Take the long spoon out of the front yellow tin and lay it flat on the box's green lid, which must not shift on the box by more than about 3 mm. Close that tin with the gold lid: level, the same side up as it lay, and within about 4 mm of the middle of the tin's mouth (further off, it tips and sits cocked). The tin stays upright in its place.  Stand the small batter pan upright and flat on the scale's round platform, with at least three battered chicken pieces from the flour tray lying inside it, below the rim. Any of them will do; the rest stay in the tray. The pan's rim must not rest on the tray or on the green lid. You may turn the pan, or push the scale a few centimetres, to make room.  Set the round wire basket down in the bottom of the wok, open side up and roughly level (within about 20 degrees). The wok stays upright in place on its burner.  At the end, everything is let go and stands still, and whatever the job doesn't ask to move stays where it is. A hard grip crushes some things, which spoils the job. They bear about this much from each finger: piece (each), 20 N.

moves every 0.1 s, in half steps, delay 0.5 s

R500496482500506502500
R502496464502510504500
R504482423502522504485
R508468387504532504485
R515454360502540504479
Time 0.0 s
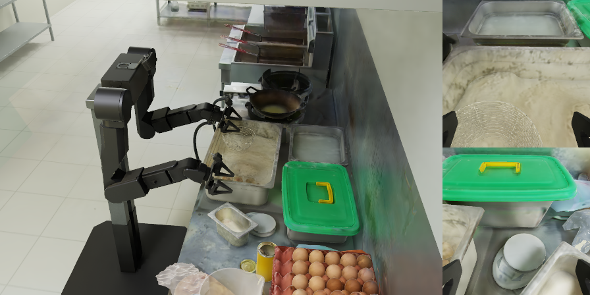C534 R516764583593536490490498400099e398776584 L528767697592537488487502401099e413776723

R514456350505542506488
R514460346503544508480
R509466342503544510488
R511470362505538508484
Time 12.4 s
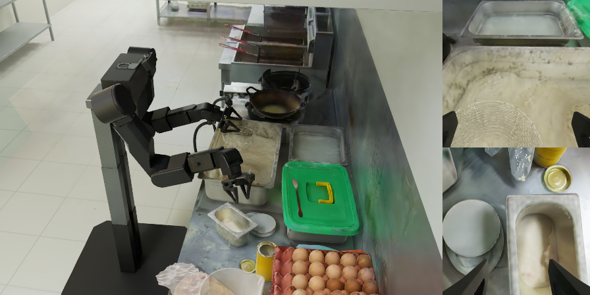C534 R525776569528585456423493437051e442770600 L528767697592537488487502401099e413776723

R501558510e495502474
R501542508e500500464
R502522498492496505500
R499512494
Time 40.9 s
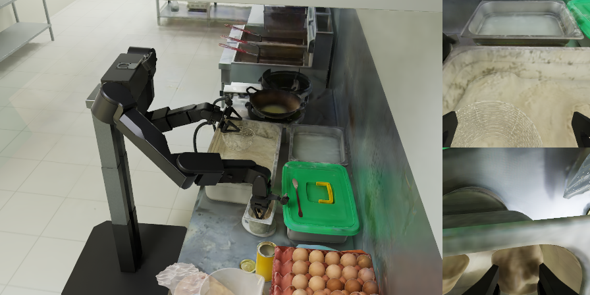C534 R541794564498598479469480407029e474718554 L528767697592537488487502401099e413776723

R501502510
R500502504
hold
hold
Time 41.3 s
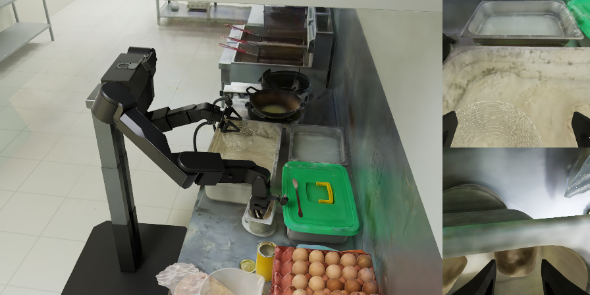C534 R541794564498598478470479407038e475718554 L528767697592537488487502401099e413776723

hold
hold
R500484500
R498468500
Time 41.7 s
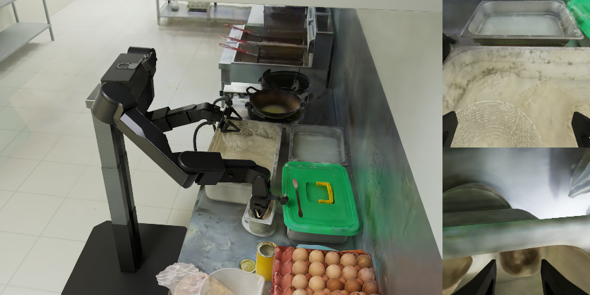C534 R541794565498598479470479407038e475718555 L528767697592537488487502401099e413776723

R504438498
R504418496
R501412508497498494500
R497420528497494492500e506438481
R489454584497486490505e517458506
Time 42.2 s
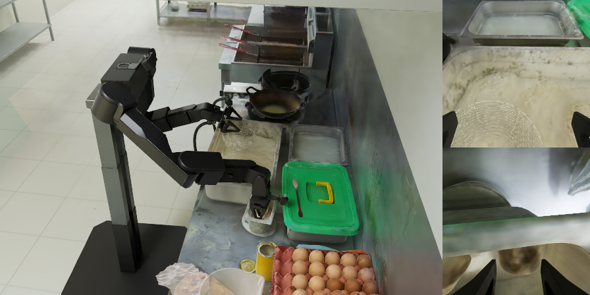C534 R541793565497598479470479407038e475717554 L528767697592537488487502401099e413776723

R484474614493482489505
R475498645495478488507
R472506668497474490505
R468512666497474492507e543506584
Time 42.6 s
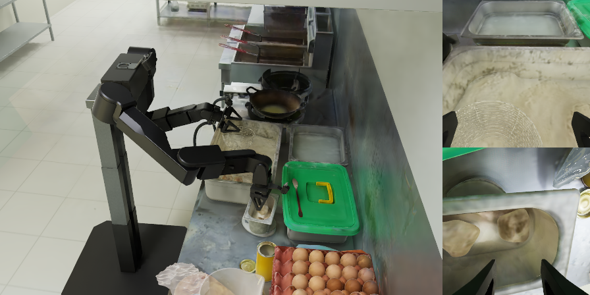C534 R541780567497598480468480407038e476710552 L528767697592537488487502401099e413776723

R466520654495478492505e542504592
R473534626495482492506
R487540602497484490500
R487550548498494498500
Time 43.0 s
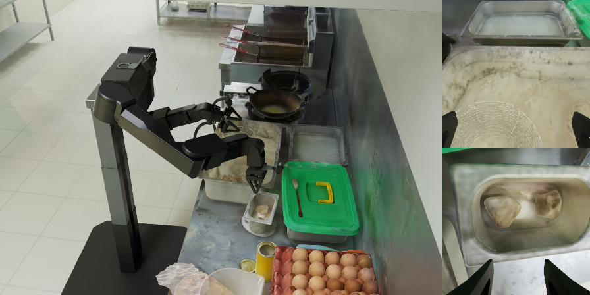C534 R539774587507597475473478406044e481706557 L528767697592537488487502401099e413776723

R481562508
R491540487
R495518488
R495510494
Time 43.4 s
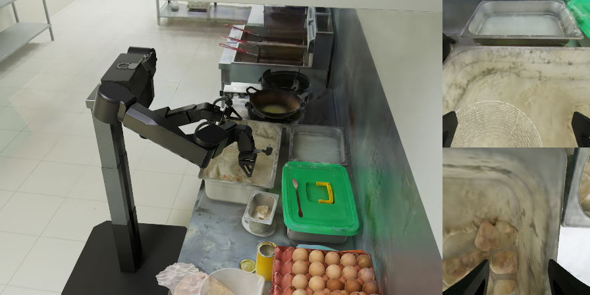C534 R535777616517595475483477404051e488708573 L528767697592537488487502401099e413776723

R495510494
R495510494
R495510492
R495512494
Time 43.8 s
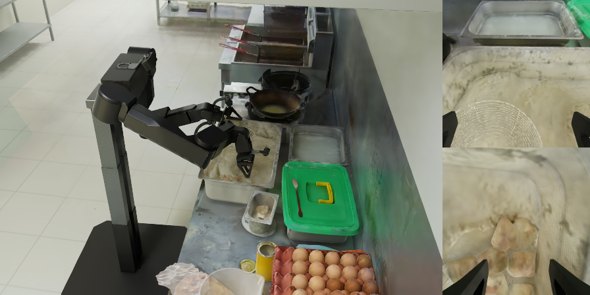C534 R533783620516595474485476404052e488713579 L528767697592537488487502401099e413776723

R495510494
R499504494
R501500494
R502500496
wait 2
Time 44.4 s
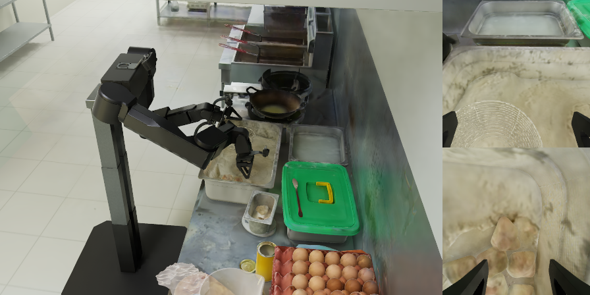C534 R533784620516595474485476404052e488714579 L528767697592537488487502401099e413776723

hold
R500518502
R500538502
R495564507
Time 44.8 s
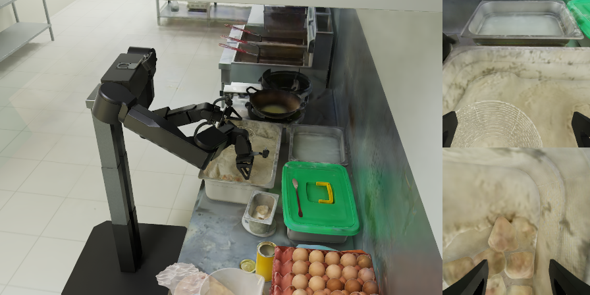C534 R532785619516595473485476404052e488714578 L528767697592537488487502401099e413776723

R493574511
R496564517
R498550516
R501532512
R499524512
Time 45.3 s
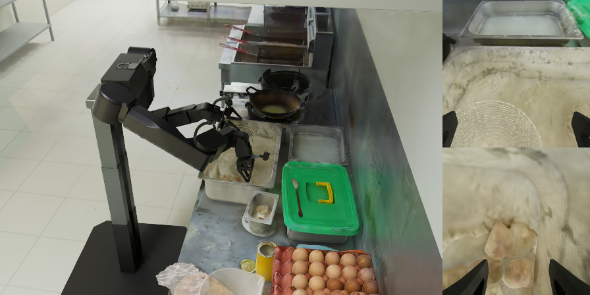C534 R533789618517595473485475404052e487717579 L528767697592537488487502401099e413776723

R500512514
R500506514
R498504514
R498504514
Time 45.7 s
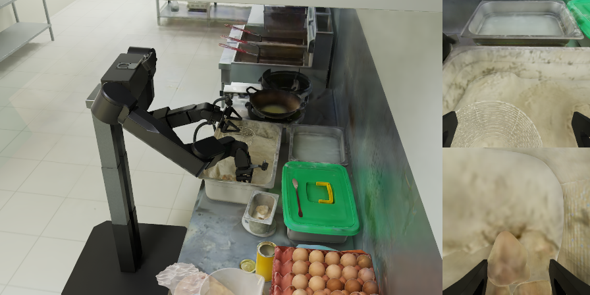C534 R533801618516595472485475404052e484726581 L528767697592537488487502401099e413776723

R498504514502498500495
R498502514502498500495
R497502512502498500495
R497502508502500500495
